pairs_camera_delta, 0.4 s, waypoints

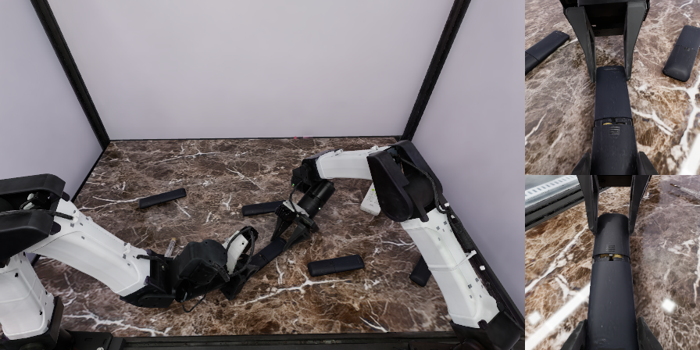R 47 171 744, -63 76 -12, -68 -48 55, 37. L -30 208 680, 64 2 77, 65 51 -56, 36. Camera 663, -1 -74 -68

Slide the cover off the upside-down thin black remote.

R: position x=+21 y=-2 z=+29 rotation rx=+4.2 ry=+3.5 rz=-2.0 grip=-37 | L: position x=-45 y=+34 z=-18 rotation rx=-4.4 ry=-6.8 rz=+7.6 grip=-36
